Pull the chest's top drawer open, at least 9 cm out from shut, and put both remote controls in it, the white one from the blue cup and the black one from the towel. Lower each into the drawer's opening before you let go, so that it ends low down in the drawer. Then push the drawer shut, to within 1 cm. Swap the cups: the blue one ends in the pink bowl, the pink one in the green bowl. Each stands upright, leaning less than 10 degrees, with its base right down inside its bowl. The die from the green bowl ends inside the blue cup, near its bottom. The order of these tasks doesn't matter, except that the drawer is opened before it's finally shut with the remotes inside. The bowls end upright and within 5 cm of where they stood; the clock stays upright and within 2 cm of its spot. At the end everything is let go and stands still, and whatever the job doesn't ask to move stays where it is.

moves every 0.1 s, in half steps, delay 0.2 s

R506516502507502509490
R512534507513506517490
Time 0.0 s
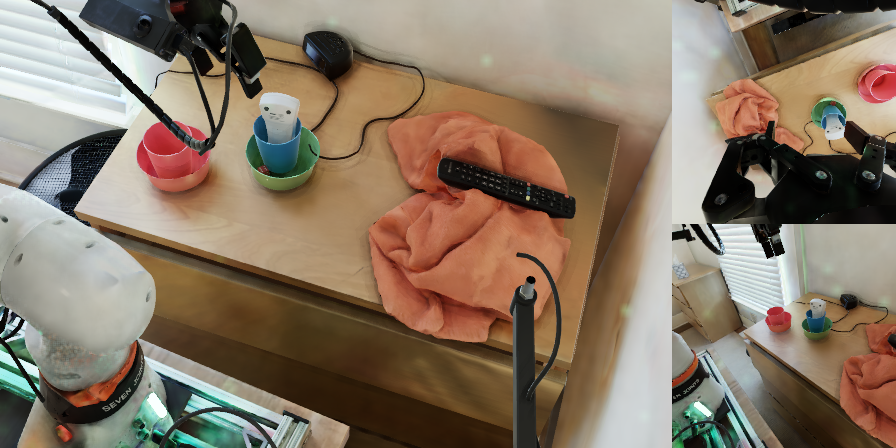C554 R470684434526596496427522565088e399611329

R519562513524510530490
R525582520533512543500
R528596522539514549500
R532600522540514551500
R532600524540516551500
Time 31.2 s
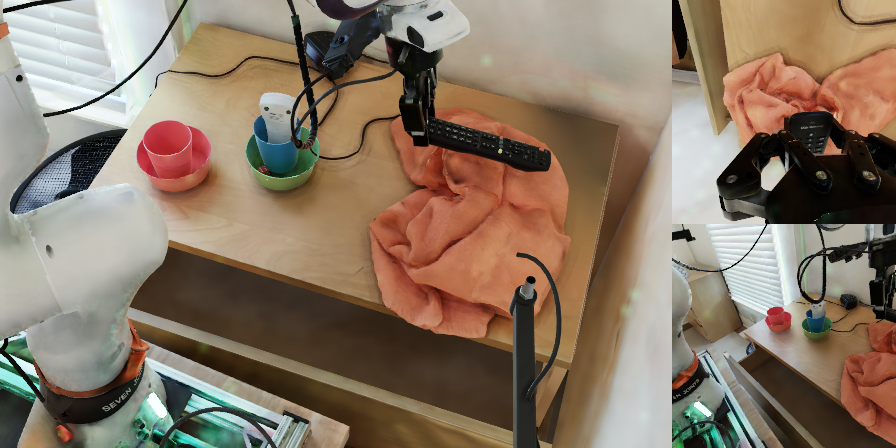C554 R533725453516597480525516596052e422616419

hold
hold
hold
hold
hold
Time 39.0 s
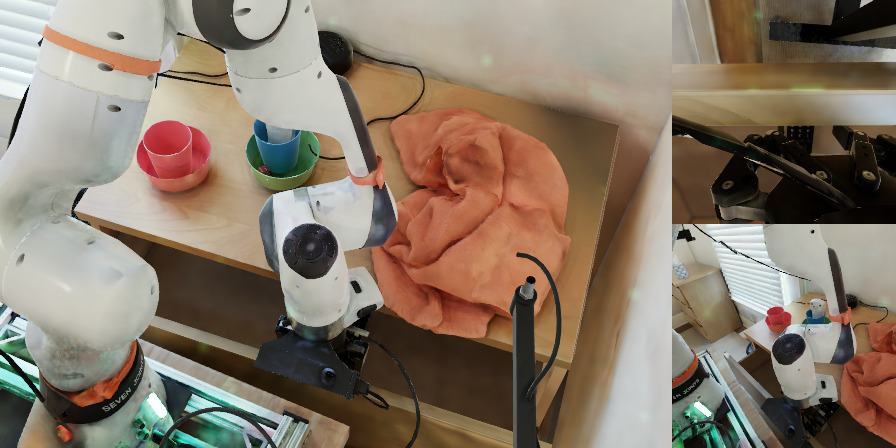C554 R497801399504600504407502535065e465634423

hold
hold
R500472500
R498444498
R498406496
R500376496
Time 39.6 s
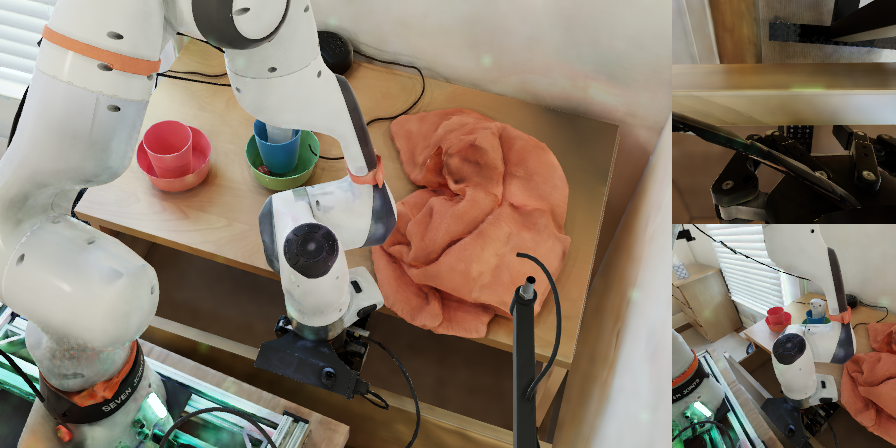C554 R496800398503600504406501535065e464631421

R502356502504504498500
R502348506508506499500e433356345
R512344527522514502500e419360318
R521342546532524502500
R529342566542532505500
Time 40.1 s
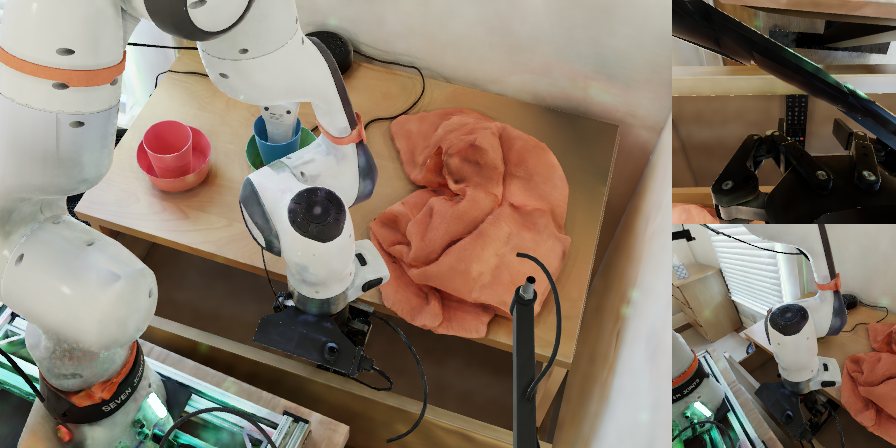C554 R497779399500600504407499536065e456614404

R534344581550538508500
R531350595546540507500
R531356603540540507500
R516374613522534504500
R501388622508530501500
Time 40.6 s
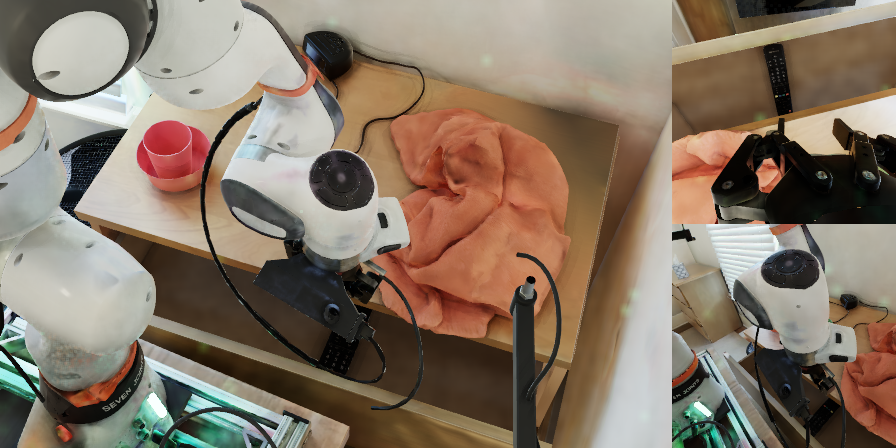C554 R499753414495596528418481554065e441599375

R484408629494524498500
R474420632484520497500
R472428632480518497500
R476430637478518496500
R482428641478518498500
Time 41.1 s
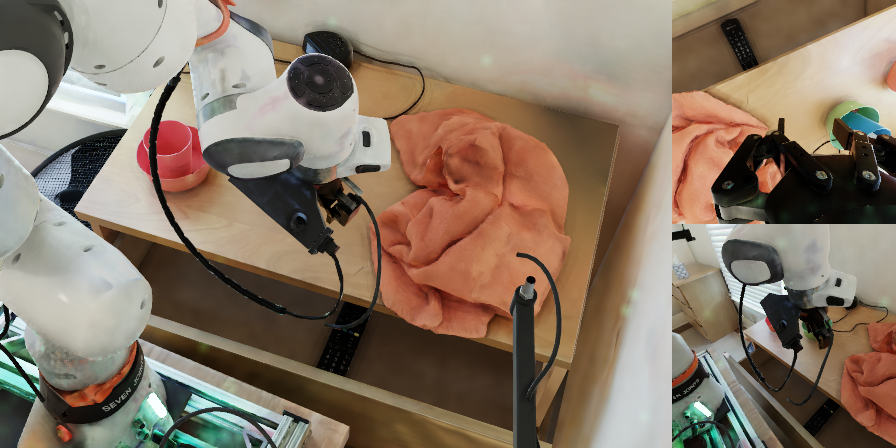C554 R491738437497597524427481566065e429597365

R483426647478516500500
R483428651480516501500
R482434657480516503500
R490452640484514503500
R495468624488510505500
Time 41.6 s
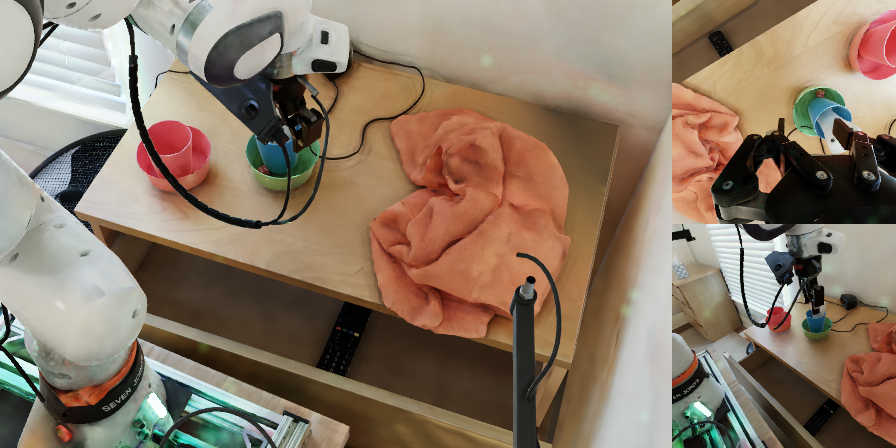C554 R481724458500600508434494575065e424597370

R509486593494506506500
R517498567498502506500
R520502550
R519500542
R517496537
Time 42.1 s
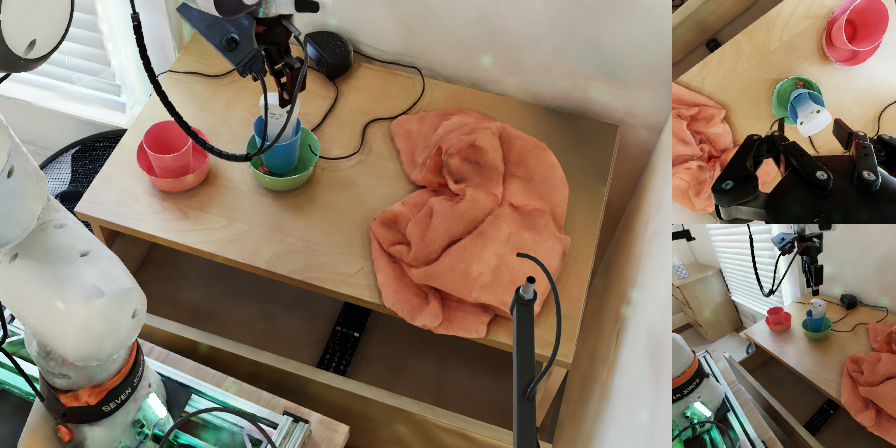C554 R478721469499600501438498578065e427597376

R515494539
R513494535
R510498529
R505500518
R501500510
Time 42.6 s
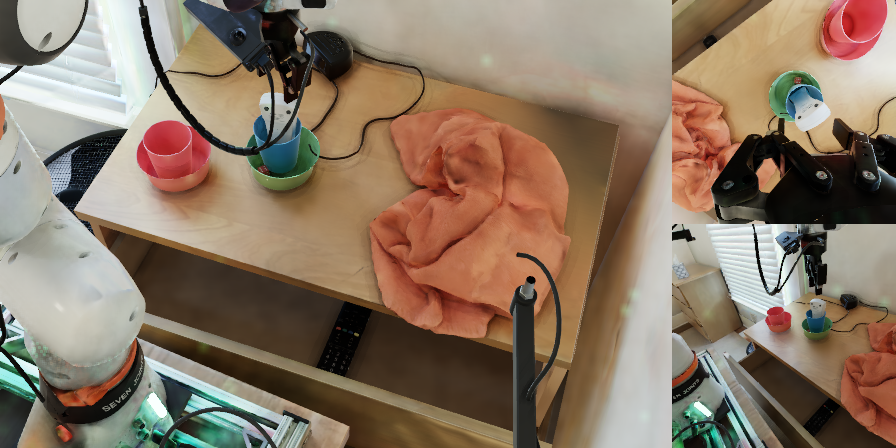C554 R480720473498600502438497578065e430598379

hold
R496496498
R496496496
R496496494
R498496494
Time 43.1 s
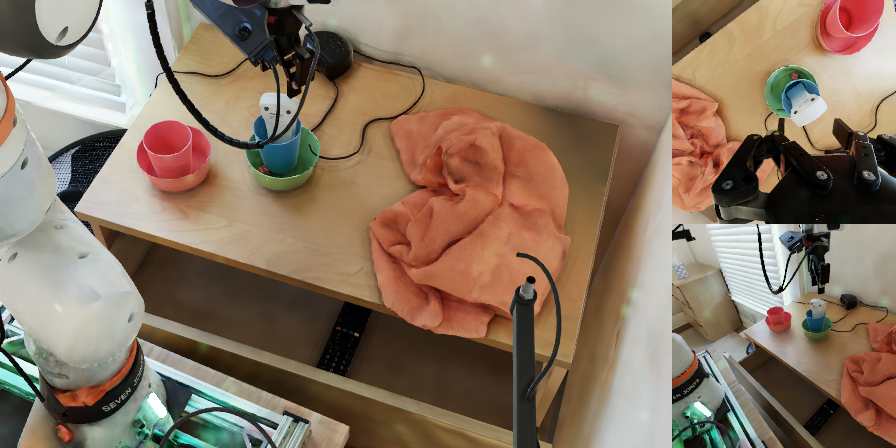C554 R480721475498600502438497578065e431598381

R498496494
R498496494
R498496494
R498496494
R498496494
R498498494
R498500496
R498502496
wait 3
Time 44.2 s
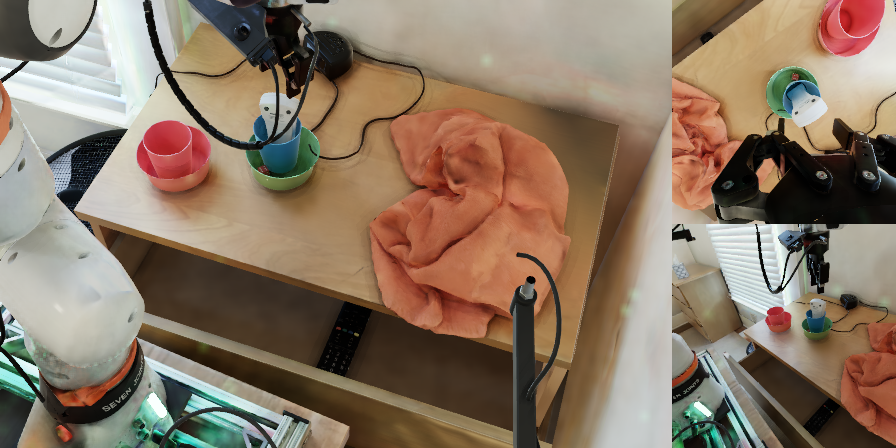C554 R480720474498600502437497578065e430598380

hold
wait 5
R500500506500508498500
R499500508498516498500
R499500510494532498500
R499500514490544497500
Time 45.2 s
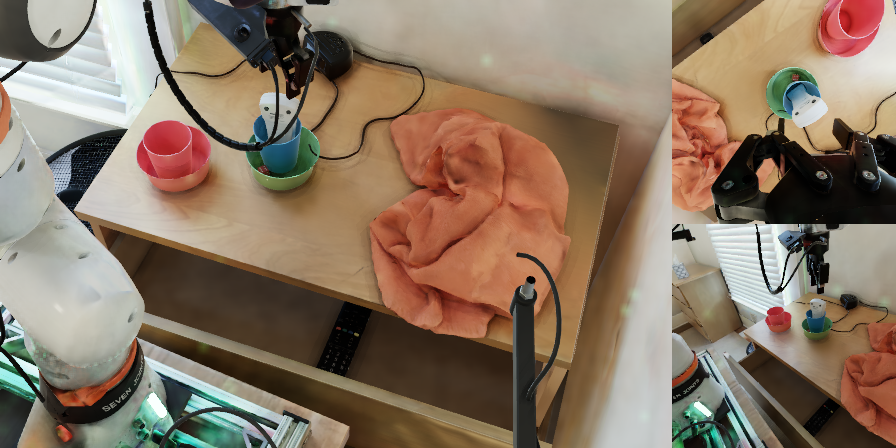C554 R480720474498600502439497579065e430598380

R499500518486552497500
R501500520484554495500
R504504522482554495500
R508508525480554497500
R510512527480554497500
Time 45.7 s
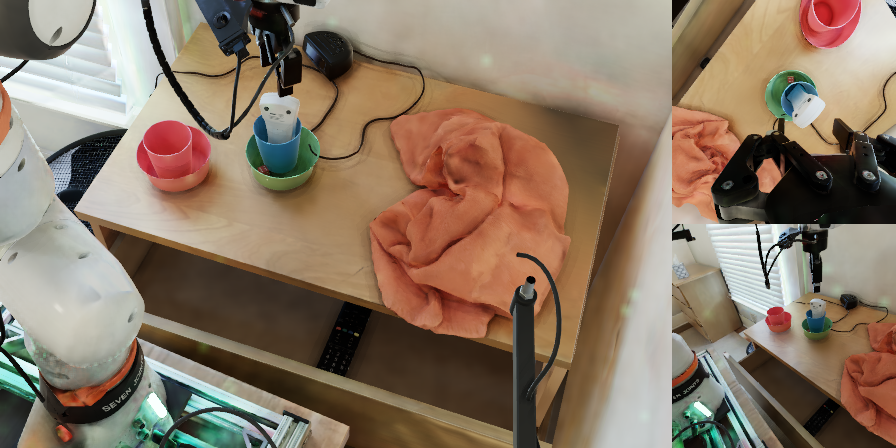C554 R479719475498600499465500594065e431598381

R512512529480554497500
R512512529480554497500
R510512529480554497500
R510512529480552497500
R508512529480552495500
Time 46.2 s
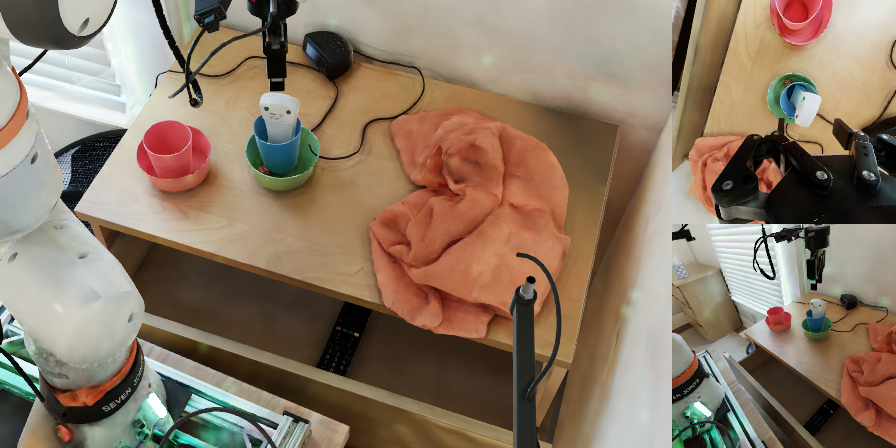C554 R479719477497600492498508600065e434599385

R508512525484540495500
R508510523486532495500
R509510517488518495500
R509508513490512495500
R509508511490506495500
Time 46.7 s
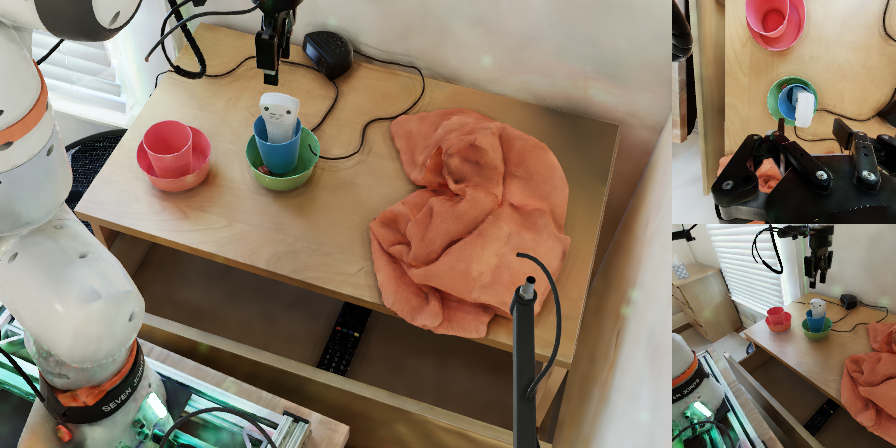C554 R479719479494599488522514597065e438601389

R507510509490504493500
R507510509490504493500
R507510511490504493500
R507510511494504496500
R505508510
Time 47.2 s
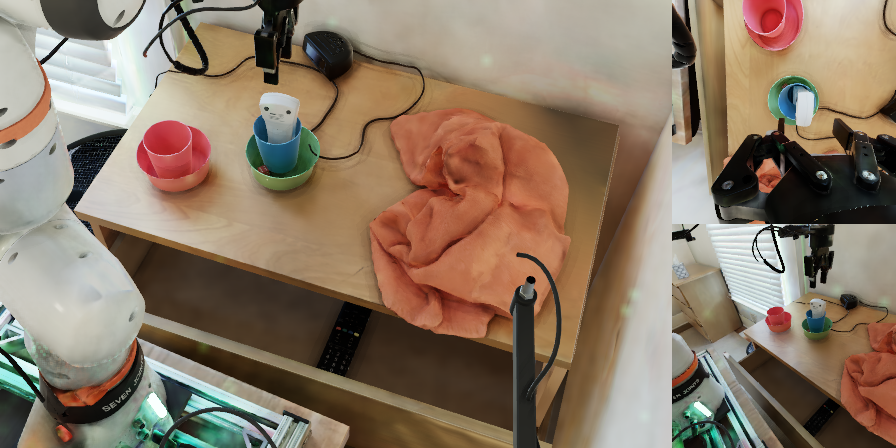C554 R479720479495599485524515596065e439601390

R506504504
hold
R502496498
R500496496
R500496496
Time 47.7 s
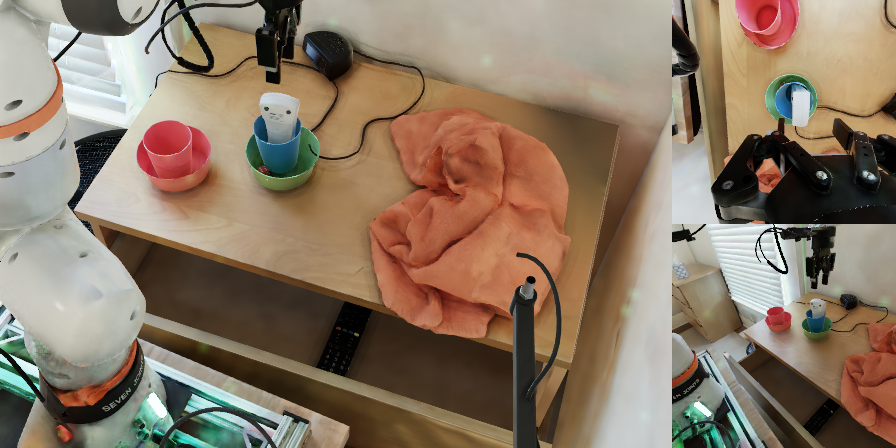C554 R480721481496599484525517595065e441602392

R498496494
R498496494
R498496494
R498496494
R498496494
R498496494
R498498494
R498500494
R498502496
R498502496
hold
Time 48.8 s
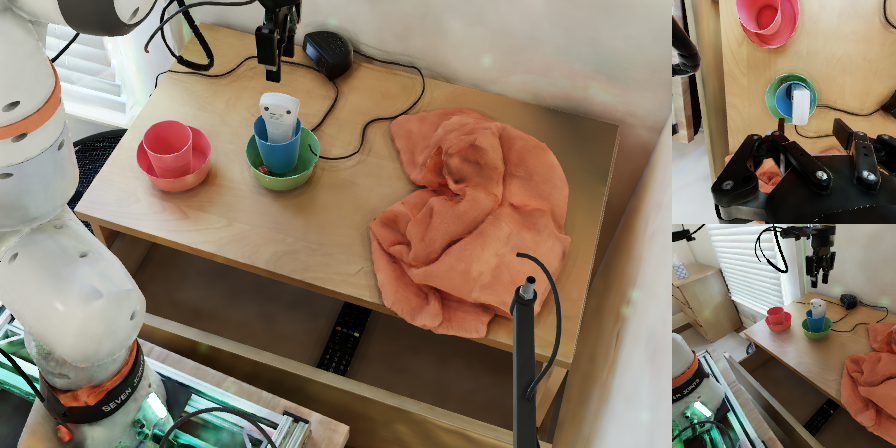C554 R480720481496599484525517595065e440602392

hold
R498524498504498500500
R496548494506496500500
R495570492508496499500
R495582490508496499500
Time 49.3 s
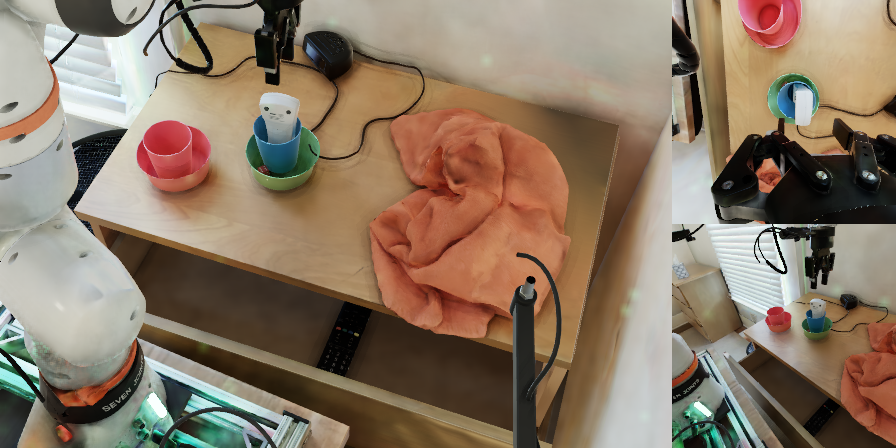C554 R480722480496599484525516595065e440602391

R496582494506496500500
R498576498
R502570504
R503566508
R503550512
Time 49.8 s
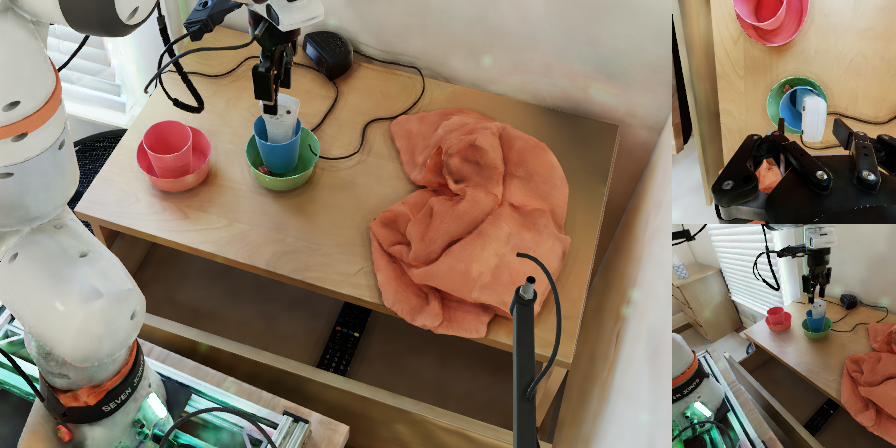C554 R478734476497599487525513596065e441602392

R503534514
R503522516
R503514516
R503510514500498498460
R503508512500500500460
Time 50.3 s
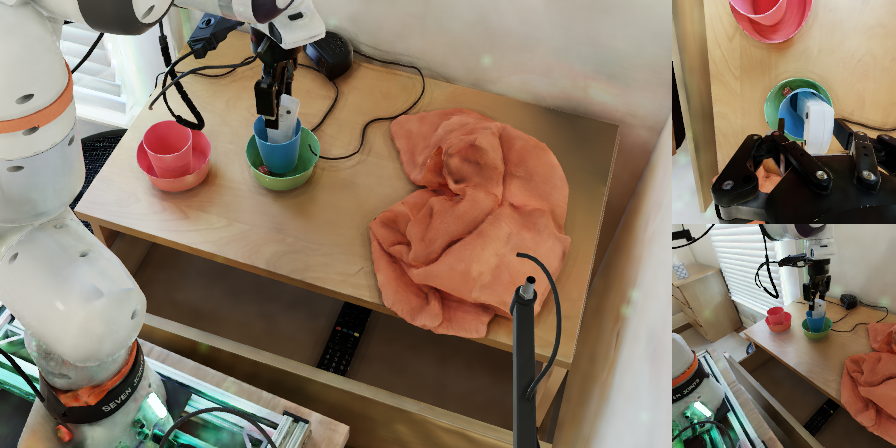C554 R478740476497599487523513596065e444604395

R503504510500500500460
R503502508500500500460
R502500504500500500467
R500502500500500500470
R500502498500500500470
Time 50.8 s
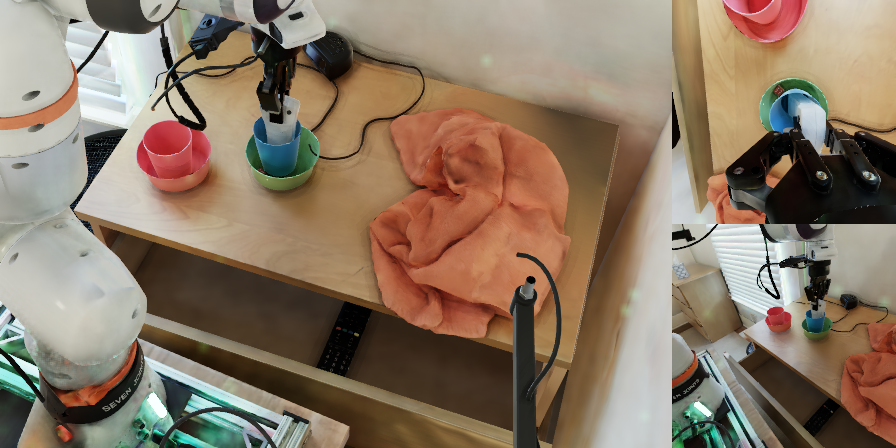C554 R479740478497599488523512597029e444604396

R498502498500500500470
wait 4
R500480500
R502456502
R502424506
R502392506
R498366504
R492350499
R486366495
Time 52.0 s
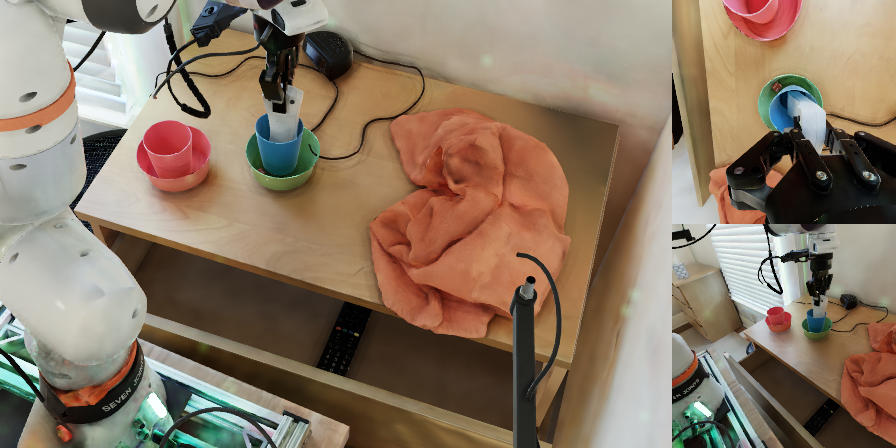C554 R481732479499599487524513596029e442603394

R483388491502498506490
R483426491502498506490
R482456493501496508490
R482476495503496508490
R482482495503496510490
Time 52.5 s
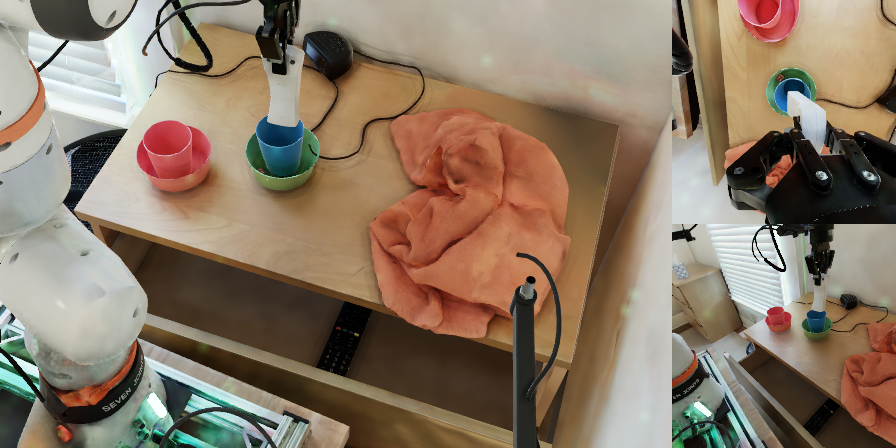C554 R481716479501599487525513596029e437600388

R482482495503496510490
R482482495501496508490
R486482495502496506490
R490482495
R494484498
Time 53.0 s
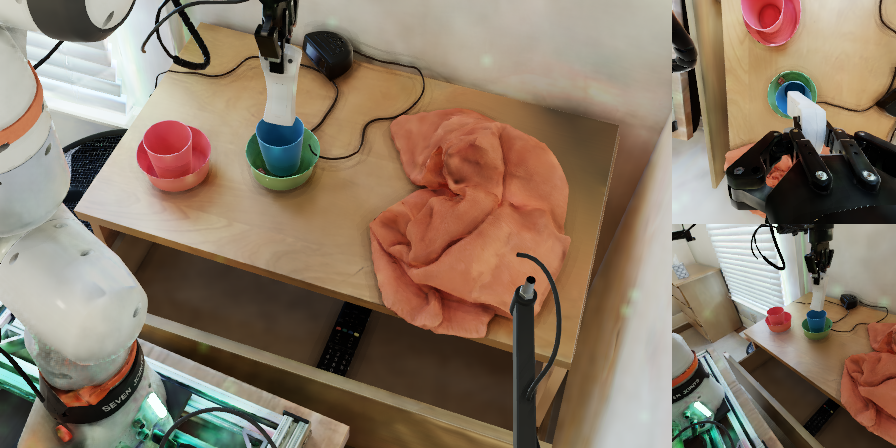C554 R480716479498599487524513596029e436600387

R498492498
hold
R500504498
R500506498
R500506498
